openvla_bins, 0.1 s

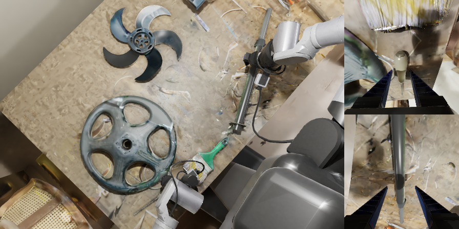R 349 -194 1100, -2 15 99, -96 -29 2, 79. L -10 314 1124, -12 17 98, 59 80 -7, 51. Camera 1166, 0 -9 -100

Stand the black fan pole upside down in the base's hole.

128 130 139 128 128 128 192 128 128 128 128 128 128 152
